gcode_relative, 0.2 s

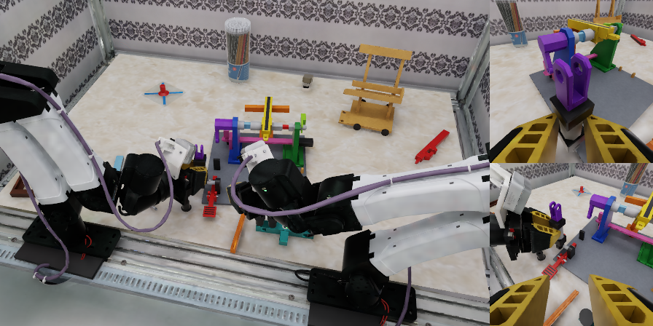R 114 -50 144, 64 64 -42, 71 -71 0, 37. L 185 74 89, 86 -44 -26, -45 -89 -1, 23. Camera -433 -181 755, 69 17 -70, 23 -97 -1

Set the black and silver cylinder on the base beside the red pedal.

T1 G91 G1 X0.0 Y0.0 Z0.0 A0.0 B0.0 C0.0 S37.2
T2 G91 G1 X0.4 Y-1.6 Z0.8 A0.0 B0.0 C0.0 S0.0
